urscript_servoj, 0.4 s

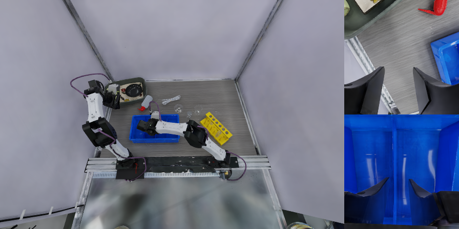R joints 70 136 114 -53 38 65, 244 142 47, 64 -2 -77, -1 -100 1, 33. L joints 23 99 93 -61 21 42, 363 418 188, 46 -19 -87, -39 -92 -1, 48. Camera -165 6 966, 50 2 -87, -1 -100 -3
servoj([1.2232, 2.3743, 1.9838, -0.9257, 0.6560, 1.1402]) # right
rq_move(157) # right
servoj([0.4035, 1.7261, 1.6157, -1.0709, 0.3629, 0.7334]) # left
rq_move(113) # left

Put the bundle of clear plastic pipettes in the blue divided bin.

servoj([1.2248, 2.3547, 2.0320, -1.0286, 0.6526, 1.1316]) # right
servoj([0.3467, 1.7189, 1.5789, -0.9901, 0.3798, 0.7045]) # left
rq_move(114) # left
